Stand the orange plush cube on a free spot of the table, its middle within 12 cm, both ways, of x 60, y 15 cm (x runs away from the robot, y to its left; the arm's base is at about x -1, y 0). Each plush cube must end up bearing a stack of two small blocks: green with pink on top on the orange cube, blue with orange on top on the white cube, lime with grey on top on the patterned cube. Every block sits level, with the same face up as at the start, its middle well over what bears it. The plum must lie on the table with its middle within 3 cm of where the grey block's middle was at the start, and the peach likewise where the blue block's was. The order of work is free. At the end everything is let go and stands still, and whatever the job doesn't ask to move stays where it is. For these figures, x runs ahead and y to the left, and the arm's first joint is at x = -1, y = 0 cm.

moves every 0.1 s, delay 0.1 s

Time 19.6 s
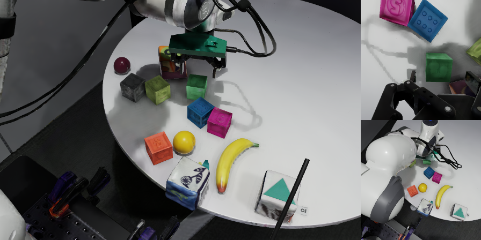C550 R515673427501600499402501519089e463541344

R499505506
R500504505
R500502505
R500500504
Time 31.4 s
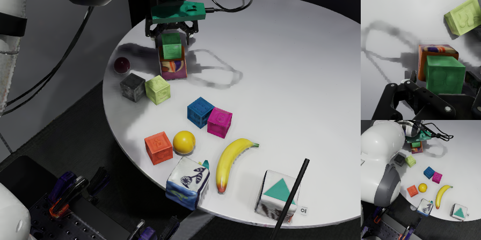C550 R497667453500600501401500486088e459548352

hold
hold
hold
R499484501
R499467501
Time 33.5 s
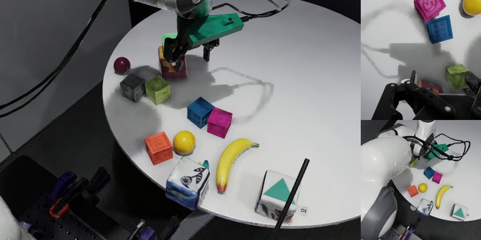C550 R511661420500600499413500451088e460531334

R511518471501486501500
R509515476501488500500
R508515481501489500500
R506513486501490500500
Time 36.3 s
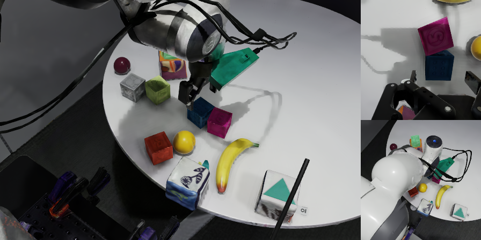C550 R517675405500600501429501430088e467532330

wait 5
R501513500
R503526501499501501500
R502538499
R502547500
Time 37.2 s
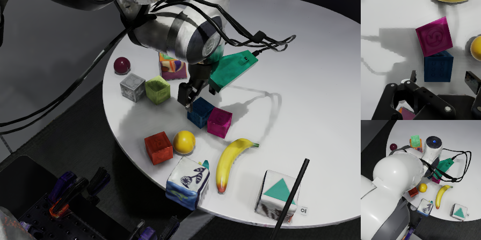C550 R516678404498600500428498430088e468534332

R504537502
R505524503
R506511505
R507503506
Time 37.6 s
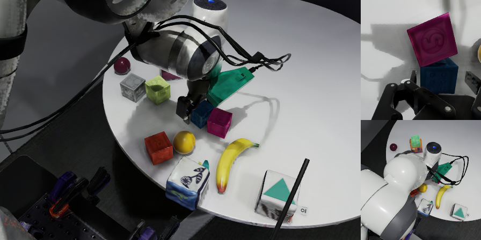C550 R515688403497600499428497431088e471539335

R507500506502500497487
R506501504501500497487
R504502502501500498489
R502502501
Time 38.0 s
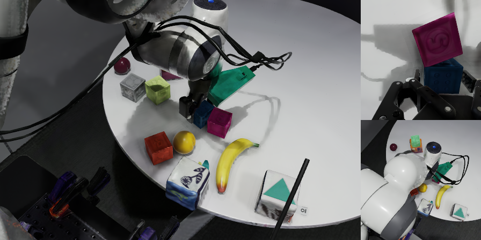C550 R516687404499600500428499431075e471539335

R501502501
hold
hold
hold
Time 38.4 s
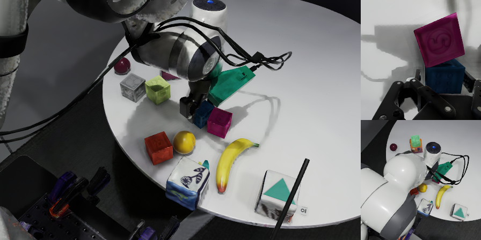C550 R517688404500600500428500431075e471539336

hold
hold
hold
R500500500500500500460
R500500500500500500460
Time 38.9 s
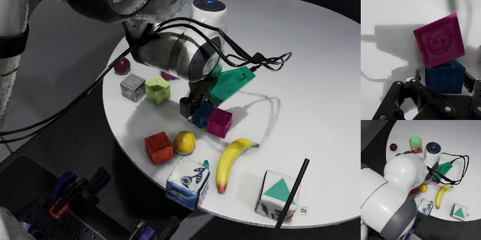C550 R517688404500600500428500431073e471539336

R500500500500500500460
R500499500500500500460
R499487499500500500460
R498476498500500500460
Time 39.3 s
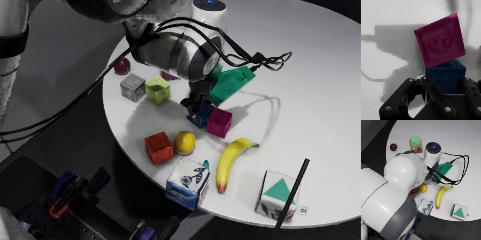C550 R517687404500600501428500431043e471539335

R498459498500500501460
R497444498499500501460
R495451495499500502460
R493464494
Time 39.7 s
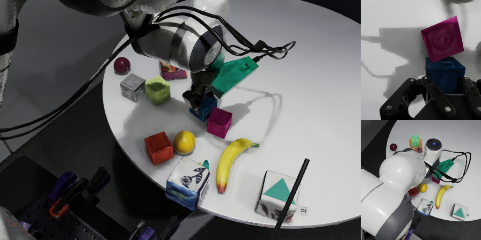C550 R519678406502600501428502430043e468536333

R491480491499500503490
R490492489499500504490
R489497489499500504490
R490496490499500504490
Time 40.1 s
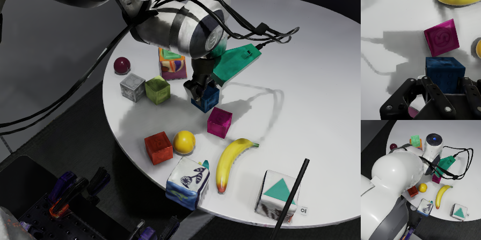C550 R519674406502600501428502431043e466533331

R492495492
R495493495
R498494497
R499496499
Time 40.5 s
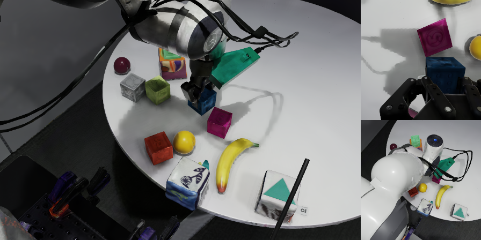C550 R517673404499600500428499431043e466532330

hold
hold
R500502501
R501502501
